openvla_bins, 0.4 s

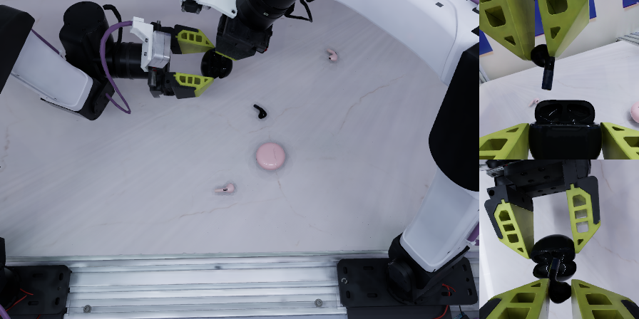R -21 -176 660, -45 22 87, 17 -93 32, 16. L -51 -154 713, 100 4 1, -4 99 -15, 50. Camera 706, 0 -41 -91

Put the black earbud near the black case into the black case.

128 126 137 125 131 122 33 128 128 128 128 128 128 23
